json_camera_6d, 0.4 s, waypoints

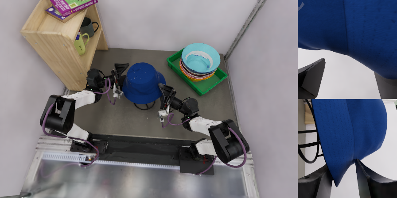R 54 -60 837, -88 -48 8, 12 -36 -92, 38. L -115 -155 890, 96 -24 14, -1 47 88, 86. Camera 958, 0 -47 -88
{"right": {"position": [0.054, -0.060, 0.837], "rotation": [-0.468, 0.801, -0.374, 0.117, -0.363, -0.924], "gripper": 0.038}, "left": {"position": [-0.115, -0.155, 0.890], "rotation": [0.280, 0.845, -0.455, -0.005, 0.475, 0.880], "gripper": 0.086}}

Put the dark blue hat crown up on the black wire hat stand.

{"right": {"position": [0.053, -0.039, 0.862], "rotation": [-0.440, 0.792, -0.423, 0.077, -0.436, -0.897], "gripper": 0.038}, "left": {"position": [-0.113, -0.146, 0.891], "rotation": [0.275, 0.852, -0.445, -0.005, 0.464, 0.886], "gripper": 0.086}}
